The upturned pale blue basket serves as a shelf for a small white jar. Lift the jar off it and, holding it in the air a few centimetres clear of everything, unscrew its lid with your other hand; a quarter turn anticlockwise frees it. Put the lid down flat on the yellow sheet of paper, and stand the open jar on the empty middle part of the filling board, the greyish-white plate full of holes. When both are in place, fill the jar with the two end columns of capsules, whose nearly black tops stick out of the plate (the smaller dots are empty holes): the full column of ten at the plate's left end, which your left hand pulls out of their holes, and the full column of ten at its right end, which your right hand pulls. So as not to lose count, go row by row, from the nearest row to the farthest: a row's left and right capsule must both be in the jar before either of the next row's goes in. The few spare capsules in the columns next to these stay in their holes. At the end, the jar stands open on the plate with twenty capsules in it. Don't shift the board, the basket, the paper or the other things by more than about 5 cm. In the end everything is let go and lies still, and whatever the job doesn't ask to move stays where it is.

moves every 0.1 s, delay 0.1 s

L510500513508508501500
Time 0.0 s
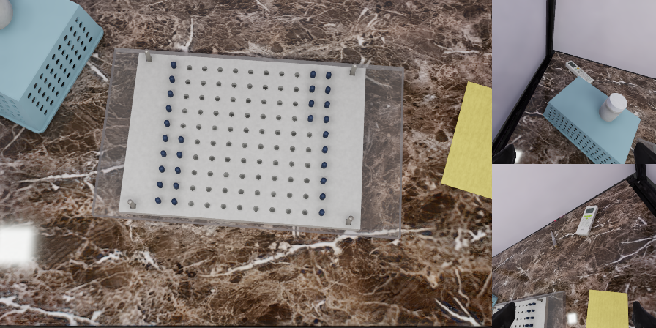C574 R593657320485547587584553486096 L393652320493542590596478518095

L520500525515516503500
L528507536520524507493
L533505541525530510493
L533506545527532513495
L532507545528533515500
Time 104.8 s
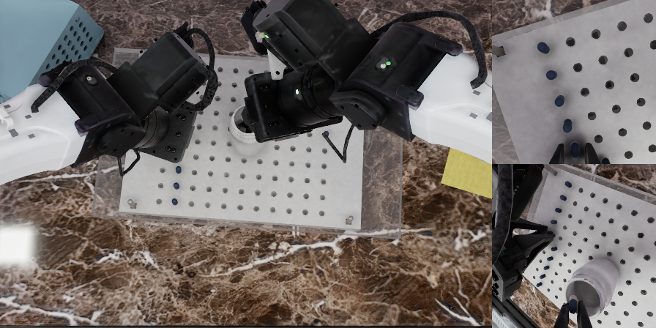C574 R499689318449585513584545532012 L473709324512594530594499465018

R501506500
R501506500
R501506500 L500502500
R501499500501501501500 L499502500
R500492500502501502500 L499502499
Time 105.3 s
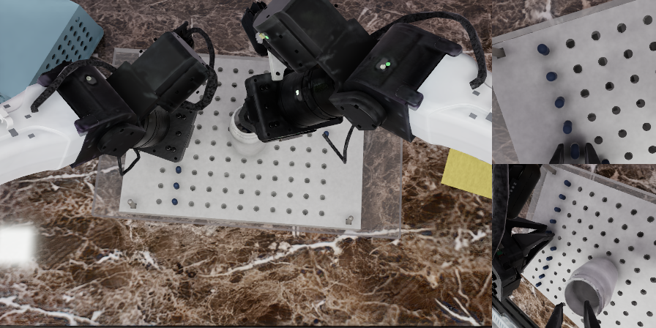C574 R499690318450586512584545532017 L473709324513594531594499465018

R503482502504502503500 L499502499499500501488
R506473504507503504500 L499501498499500501488
R521479506511508498500 L500489499501500498492
R535485509514512493500 L501477499503500495500
R546491509516516489500 L505452499507501489500
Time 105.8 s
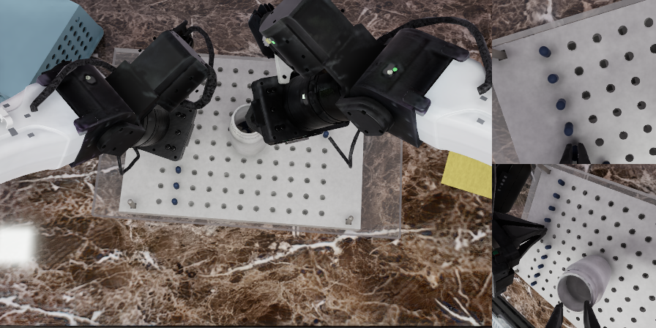C574 R504689318453587518586540531017 L473709324513594531594499465005

R551495509517518487500 L509427500510501483500
R543499507515516488500 L517417499509502479506
R533499507513514490500 L525420498506503477500
R520510506508510490500 L536441495498504478500
R512523504503507490500 L545456492492505478500
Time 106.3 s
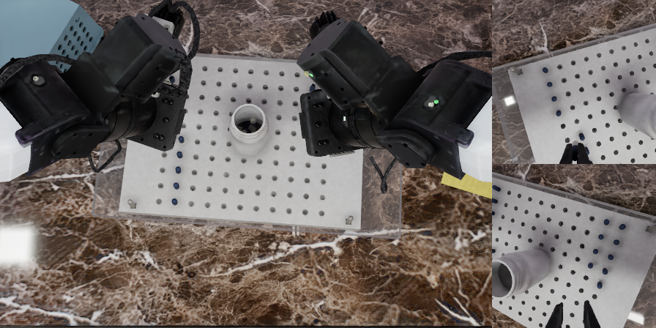C574 R519693319471590534595522521017 L476691324529588538592486463005

R508526502501505490500 L551466488487506479500
R508531500499504490500 L554474486485507480500
R507524499500503492500 L550486484484507483500
R505514498501502495500 L544491483485506486500
R501506499502502497500 L534495485488504490500
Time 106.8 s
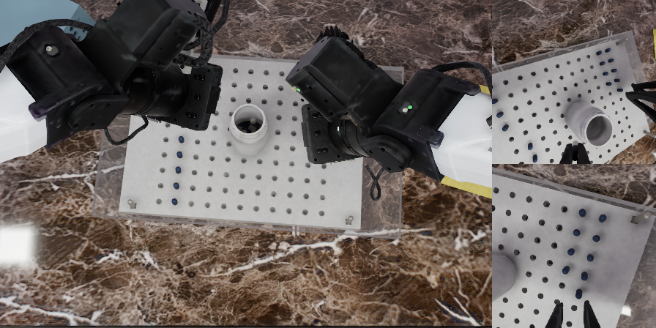C574 R523703319483593533598512517017 L491686323547585522585463463005

R500505500502502497500 L529495487491503492500
R500505499501502497500 L522492489494503494500
R500504499501501497500 L518489492497502494500
L515484494499502494500
L514482495500502494500
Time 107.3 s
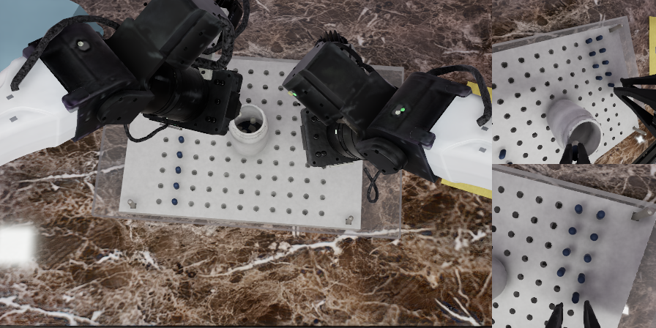C574 R523704319485593533598510516017 L495689321549586515584458465005

L514482495500502495500
L514482495500501495500
L513482496500501495500
L511485496500501495500
L506491497500501497500
